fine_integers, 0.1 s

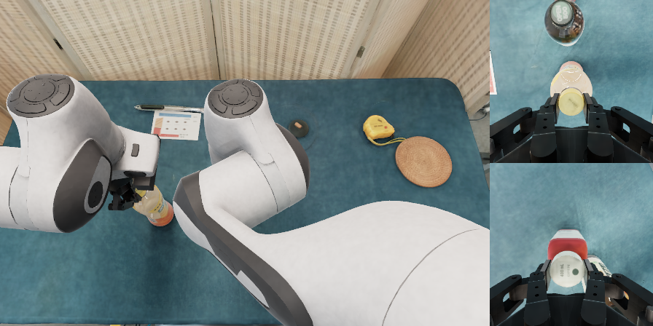R 445 20 184, -3 2 -100, -79 61 4, 38. L 428 225 224, 0 1 -100, -100 1 0, 28. Camera 228 -9 839, 39 2 -92, 3 -100 -1
44540,1953,18443,13728,-28083,-538,3761,42840,22493,22419,-22073,22215,121,2814

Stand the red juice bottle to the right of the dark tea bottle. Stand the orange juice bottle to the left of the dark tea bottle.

44756,1803,18121,13547,-28322,-9,45,43683,21972,21932,-22226,22241,35,1
